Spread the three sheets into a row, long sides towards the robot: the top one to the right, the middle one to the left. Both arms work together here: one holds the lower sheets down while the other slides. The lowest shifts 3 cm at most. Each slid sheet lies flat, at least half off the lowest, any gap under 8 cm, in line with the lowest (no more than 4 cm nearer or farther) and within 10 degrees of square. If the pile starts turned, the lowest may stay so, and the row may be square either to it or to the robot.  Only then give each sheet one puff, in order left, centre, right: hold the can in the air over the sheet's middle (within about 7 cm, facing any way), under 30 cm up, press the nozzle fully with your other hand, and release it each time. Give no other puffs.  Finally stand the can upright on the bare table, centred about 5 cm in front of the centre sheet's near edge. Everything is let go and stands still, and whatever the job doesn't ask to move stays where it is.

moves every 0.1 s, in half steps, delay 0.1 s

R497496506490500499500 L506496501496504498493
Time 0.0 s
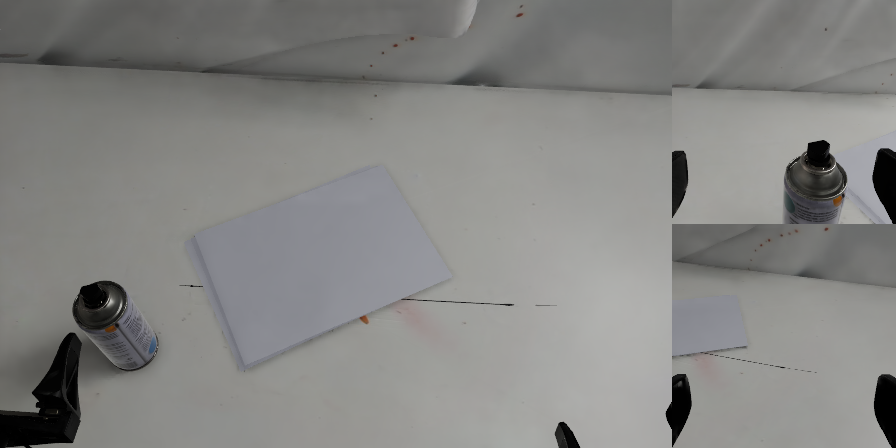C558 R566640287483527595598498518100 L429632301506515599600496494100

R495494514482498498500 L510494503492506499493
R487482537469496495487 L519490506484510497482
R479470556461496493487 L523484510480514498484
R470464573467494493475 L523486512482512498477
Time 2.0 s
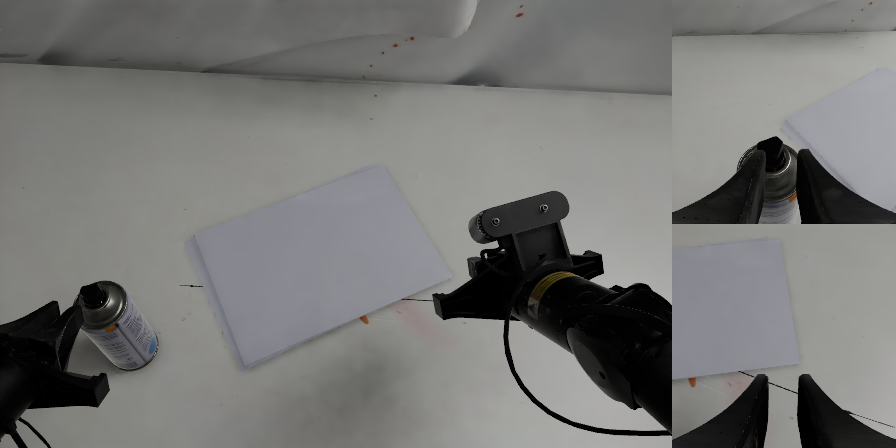C558 R539644330478573565595501531016 L439633308520544588598495480016

R461518533498496498484 L513502511499498506484
R464518531498496498500 L511504511497498506500
R468514529 L509502511
R474512524500496498500 L507500509
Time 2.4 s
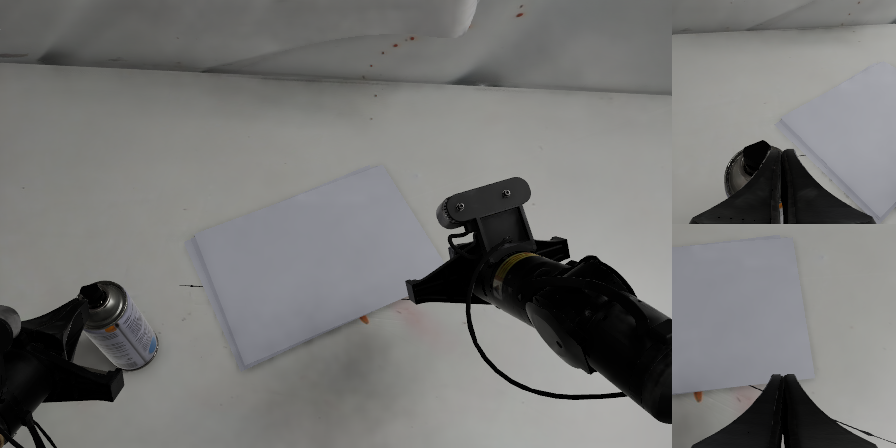C558 R534648334478575562595501532000 L441634310519546587598497480000

R478508522 L505498508500500504500
R480506520 L505500508
R479504518502496500500 L504500506
R479504518 L506500505498500504500
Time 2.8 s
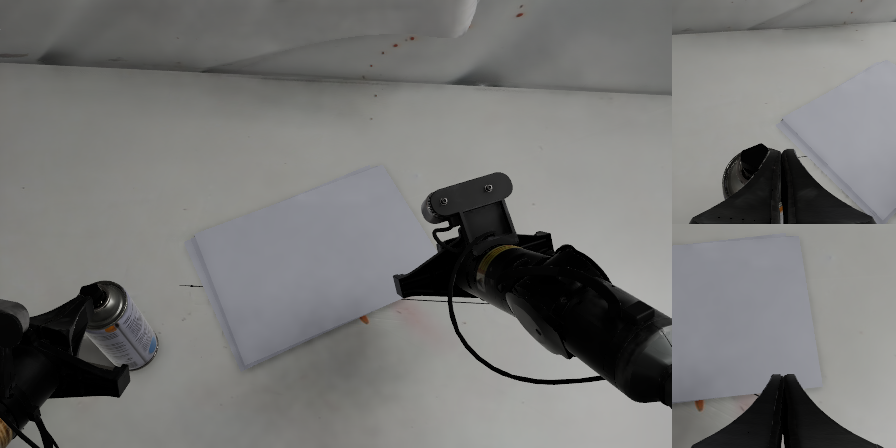C558 R531650336478576561594501533000 L442634310518546587598499480000

R479504518500496500500 L504502506
R483502515 L502500506
R487500511 L501498506
R491500507 L500496504
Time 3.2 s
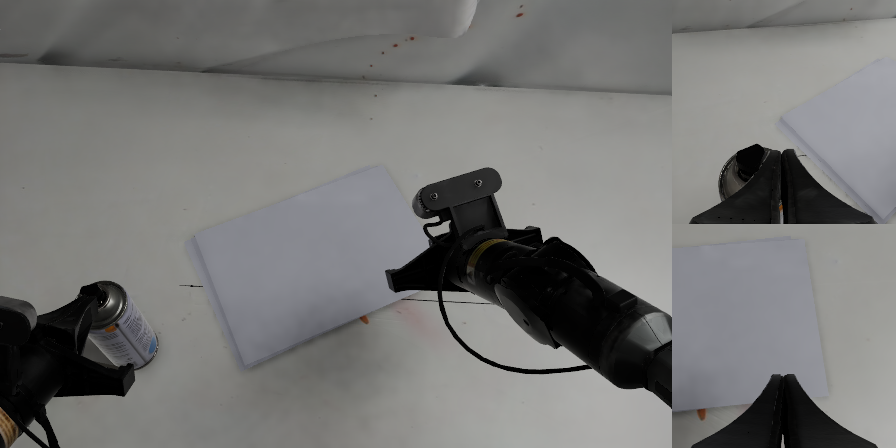C558 R530650338477576561594501534000 L442635311518547587598499480000

R492500505 L500496504
R492498505 L502496504
R492498505 L500496504
R494498504 L500496502
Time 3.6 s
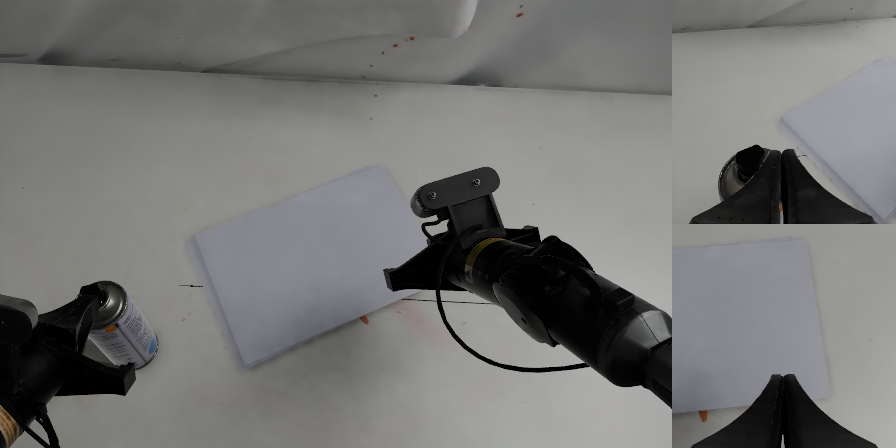C558 R529650338477576561594501534000 L442635311518547587598499480000

hold
hold
hold
hold
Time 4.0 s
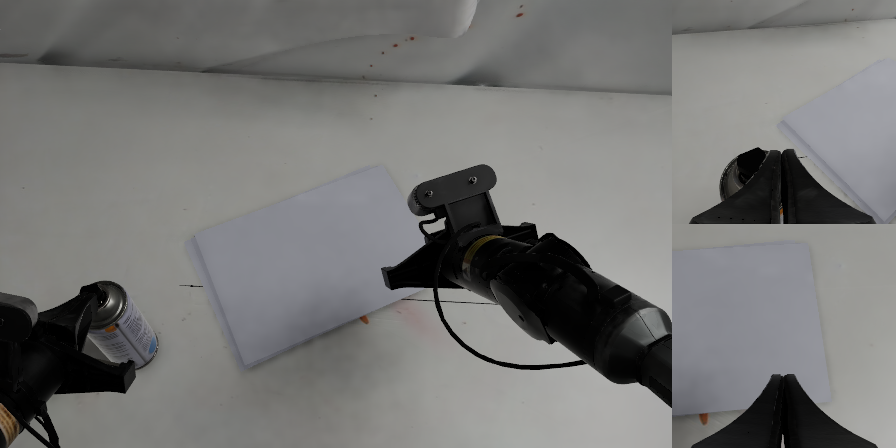C558 R529650338477576561594500535000 L442634311517547587598500481000

R493510513 L518488521492502503500
R488518527 L536476543486502503500
R486520529 L540472547486504503500
R483520534498500500500 L543494553480504502500
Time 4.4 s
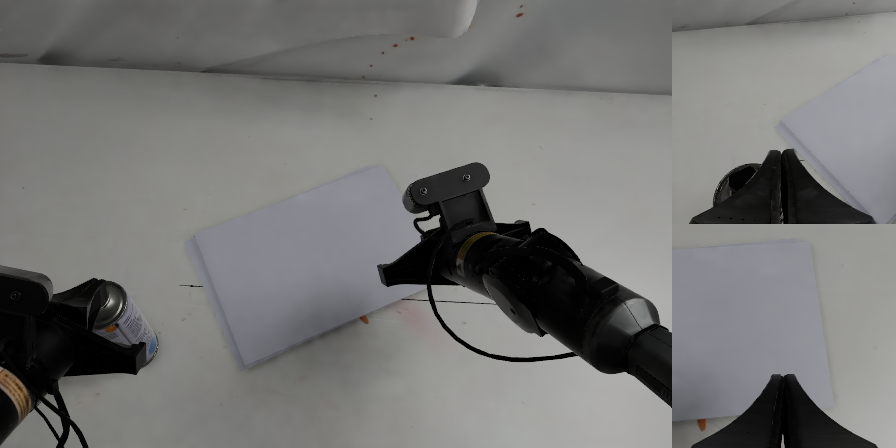C558 R528653341477577560594500535000 L446631316516552584598501480000

R483520540 L539516561476504504500
R481524542 L540530567472504504500
R488518529 L530520548482504502500
R488520529498500500500 L524530544482504502500
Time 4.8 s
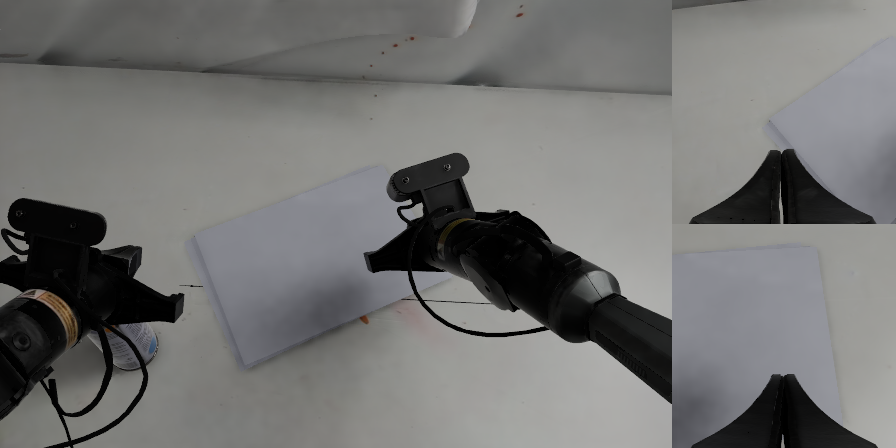C558 R524658347478578559593500536000 L452636327514567573597504478000

R489520533 L518546547480500502500
R485524537 L519556555478500502500
R490520527 L515542541484500499500
R490520527 L511544539486500497500
